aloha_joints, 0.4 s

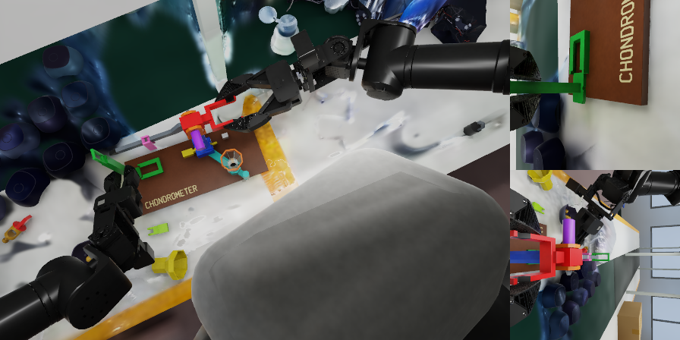R joints -71 -51 105 -93 -60 -21 36, 406 10 212, 0 96 -26, 100 0 0, 53. L joints 108 106 52 -125 -96 21 -51, 404 278 79, 74 0 -67, -1 100 -1, 14. Camera 145 34 873, 19 -7 -98, -34 -94 0
[1.879, 1.852, 0.903, -2.175, -1.672, 0.361, -0.892, 0.15, -1.235, -0.892, 1.832, -1.632, -1.048, -0.359, 0.637, 0.58]

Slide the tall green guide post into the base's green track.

[1.887, 1.876, 0.903, -2.179, -1.673, 0.372, -0.908, 0.00, -1.235, -0.892, 1.832, -1.632, -1.048, -0.359, 0.637, 0.13]
